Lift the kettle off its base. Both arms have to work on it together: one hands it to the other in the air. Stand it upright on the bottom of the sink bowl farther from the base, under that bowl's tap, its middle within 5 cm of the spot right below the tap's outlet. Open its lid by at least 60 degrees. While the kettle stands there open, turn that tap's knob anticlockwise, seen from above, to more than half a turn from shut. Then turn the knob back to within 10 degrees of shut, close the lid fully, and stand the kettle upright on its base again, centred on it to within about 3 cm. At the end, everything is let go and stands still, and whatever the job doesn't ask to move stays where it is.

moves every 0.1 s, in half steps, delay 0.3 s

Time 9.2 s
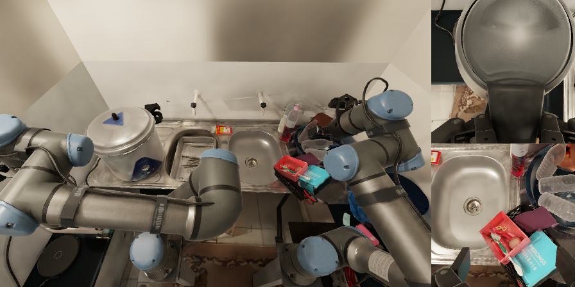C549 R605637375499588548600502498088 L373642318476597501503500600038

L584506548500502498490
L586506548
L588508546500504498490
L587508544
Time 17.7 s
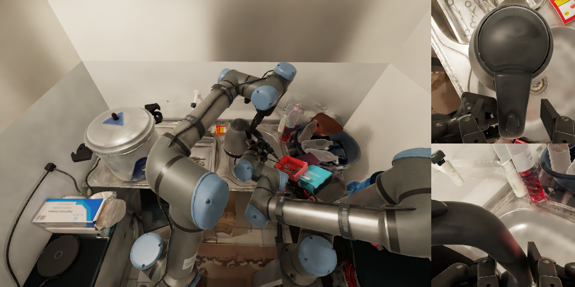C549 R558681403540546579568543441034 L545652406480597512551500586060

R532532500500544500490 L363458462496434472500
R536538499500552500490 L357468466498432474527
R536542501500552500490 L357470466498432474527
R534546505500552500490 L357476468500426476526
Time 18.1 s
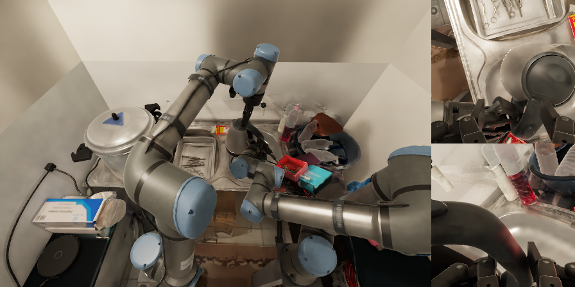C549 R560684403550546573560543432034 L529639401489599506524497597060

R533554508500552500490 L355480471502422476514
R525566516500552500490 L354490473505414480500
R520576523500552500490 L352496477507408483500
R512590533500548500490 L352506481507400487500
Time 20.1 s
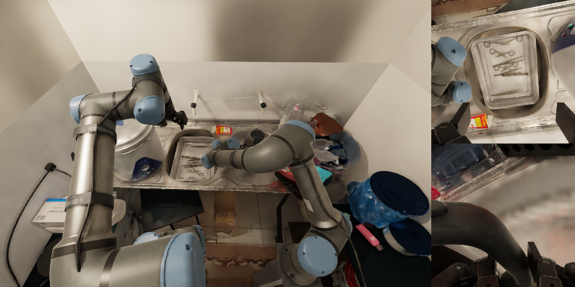C549 R569740424588546506482544412034 L455636389504598520402500520087

R502510496
R502506496
R502506496
R502504496
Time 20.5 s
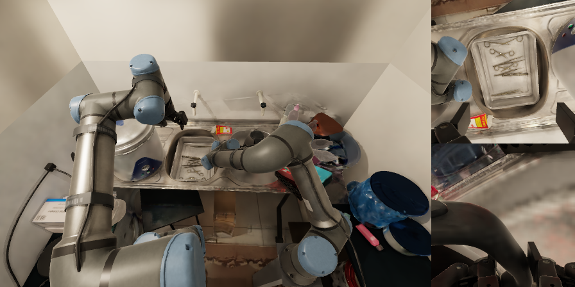C549 R569742424588546506482544412034 L455636389504598520402500520087

R502504496
R502504496
R502504496
hold
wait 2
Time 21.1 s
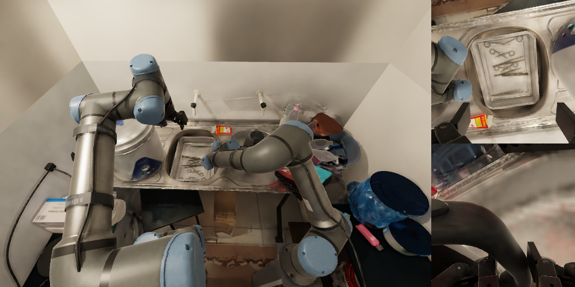C549 R570742424589546505483544412033 L455636389504598520402500520087

hold
R498500500500500498526
R498500500500500498526
R498498500500500500526
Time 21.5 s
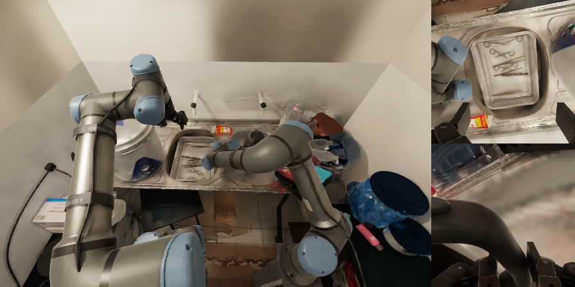C549 R570743424589546505483544412033 L455636389504598520402500520087

R498498500500500500518
R472484500500500500505
R448472500
R430460497
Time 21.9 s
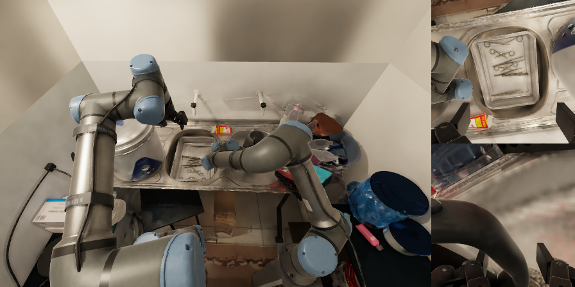C549 R570743424589546505483543412056 L455636389504598520402500520087

R433458495
R449426492
R463396491
R483370491500500502500
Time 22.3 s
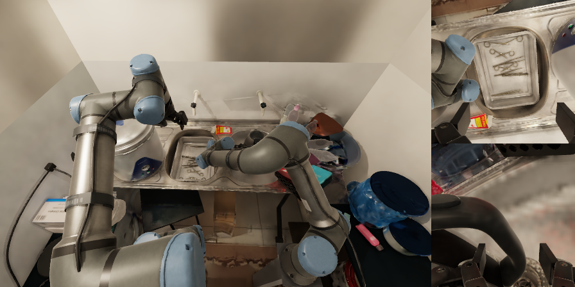C549 R561738423589545505483543412058 L455636389504598520402500520087

R487368493500500504500
R496366494497496512500
R498364496493494521500
R506362502489490535500 L521516507502500498500
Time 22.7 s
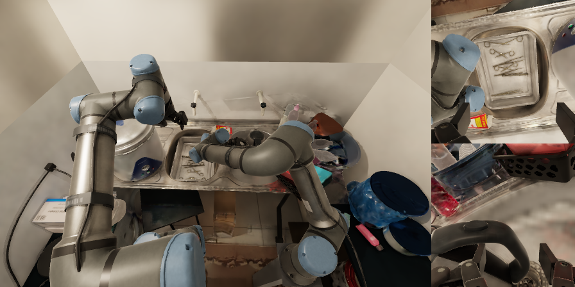C549 R555720422589546505483543411058 L455636389504598520402500520087

R513360507483488543500 L541532513504498498500
R517360511482484553500 L578560526508496497500
R517362511480482556500 L599576533510494499500
R517364513480482558500 L613588538510494499500
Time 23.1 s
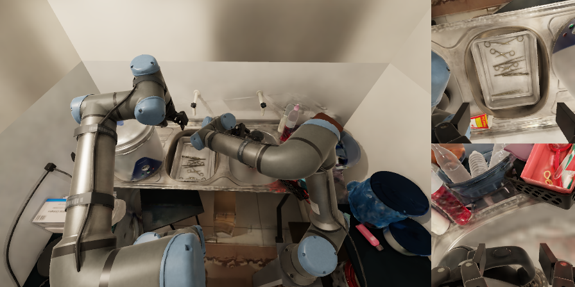C549 R555696421581558506481536409058 L456637389504598521402500520087

R517362513480484558500 L613588538510494499500
R520370531482490557500 L613586538510496497500
R524376548486498559500 L615586538510496497500
R526408576494510553500 L613582542510496499500
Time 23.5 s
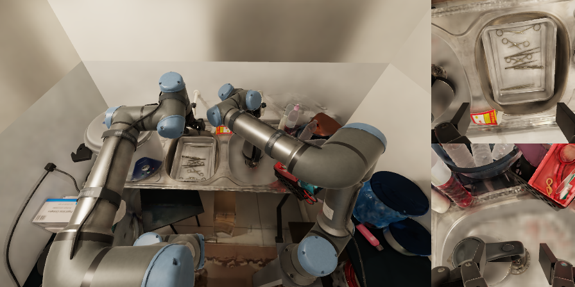C549 R558672423556583504481517403058 L474651395504596526401500517087

R525438590499520546500 L614582548510494499500
R524474607505532534500 L614576554510494499500
R524488613506536528500 L615574558510494497500
R523500615508540523500 L615566566510494499500
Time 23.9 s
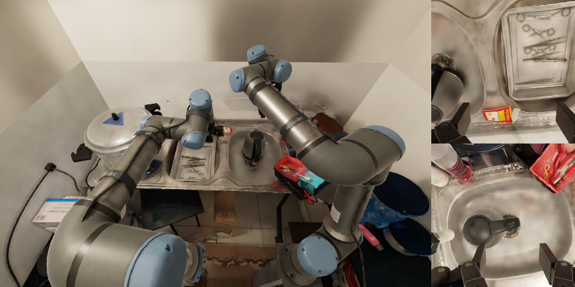C549 R562652433523597498477503403058 L494666402504594532401500514087

R523500617508538523500 L616564572510494499500
R516502575505526516500 L614556578510494499500
R508502533500512506500 L612554582510494499500
L611548586510494499500
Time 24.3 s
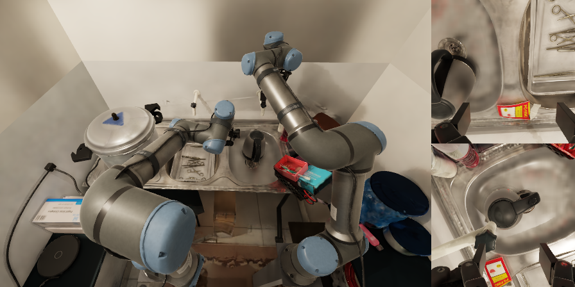C549 R566649453505600499456501410058 L515679413504592538401500511087

L611548588508494499500
L611546588508496497500
L611548588508496497500
L607552586508496499500
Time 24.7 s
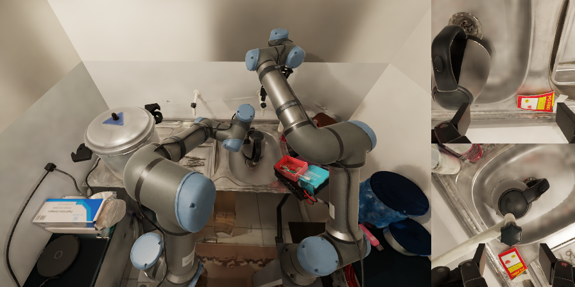C549 R568649460500600500449500414058 L535689427502590544400499507087

L601556585508494499500
L575554571506496500500
L554550556
L535550544
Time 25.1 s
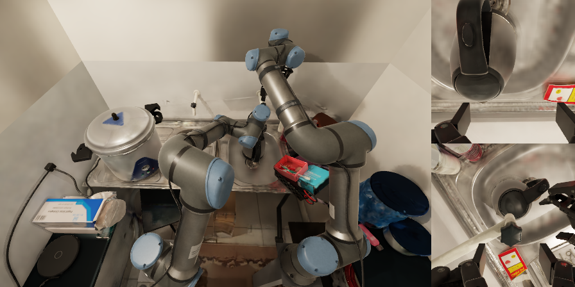C549 R568649460500600500449500414058 L554698443502588548400500504087

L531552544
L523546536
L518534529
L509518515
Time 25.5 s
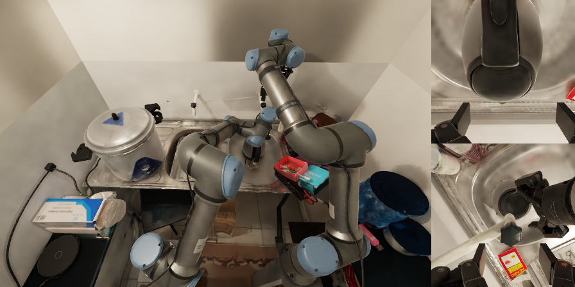C549 R568649460500600500449500414058 L564707453501587550400500503087

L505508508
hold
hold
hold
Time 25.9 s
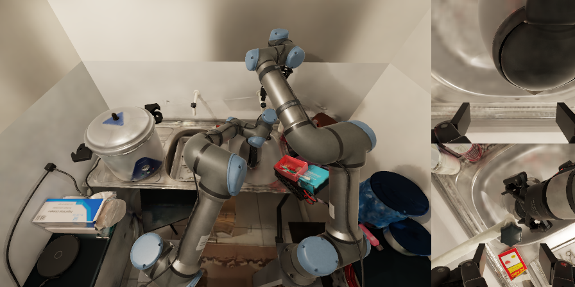C549 R568649460500600500449500414058 L567713457501587550400500503087

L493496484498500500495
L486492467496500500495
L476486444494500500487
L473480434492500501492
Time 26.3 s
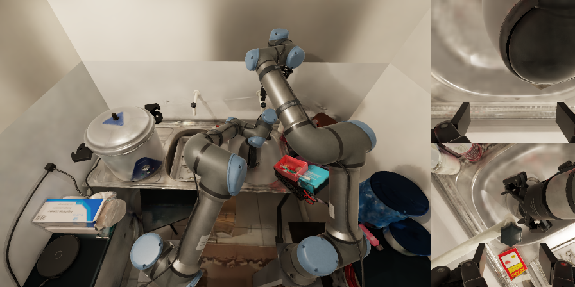C549 R568649460500600500449500414058 L567713457501587550400500503087

L470480424492500501484
L470480424492500499491
L475484434494500498486
L478484447494500498494
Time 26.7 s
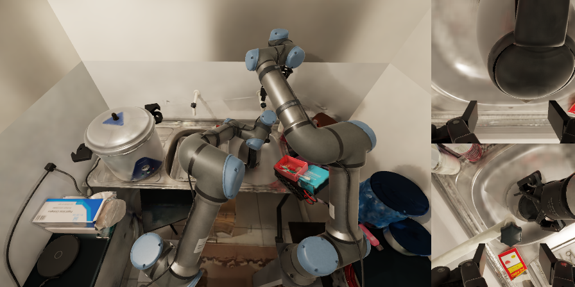C549 R568649460500600500449500414058 L563712448501589546400499503074

L488490471496500500495
L495494484
hold
hold
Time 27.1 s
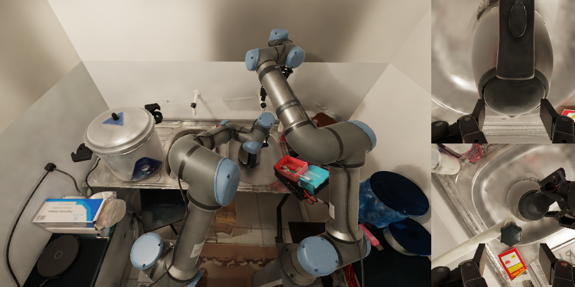C549 R568649460500600500449500414058 L559709437501591543400500503060

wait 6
L498510474490500501500
L498522446480500499500
L497538432472500500500
L497546438472500500500
L498558468478500502500
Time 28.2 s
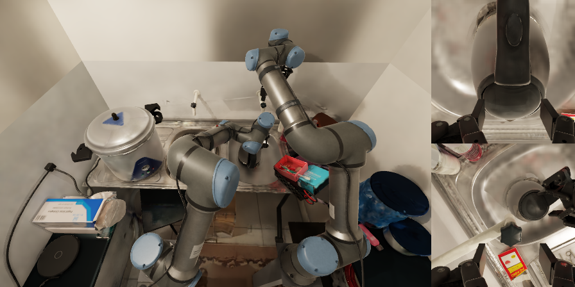C549 R568649460500600500449500414058 L558710434501592539400500503060

L499568492484500501500
L499566510490500501500
L499554510494500500500
L499540510
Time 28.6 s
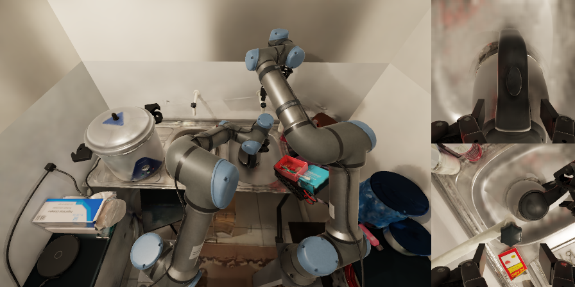C549 R568649460500600500449500414058 L558718424501597524400500503060

L501534510
L500520506
L498510504
L498504502
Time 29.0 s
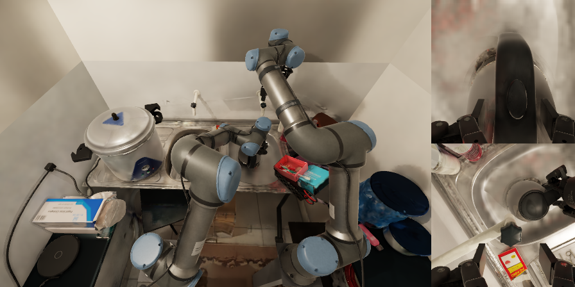C549 R568649460500600500449500414058 L558727426500598521400500503060

L498504502
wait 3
L500502502500500500460
L500500500500500500460
L500500500500500500460
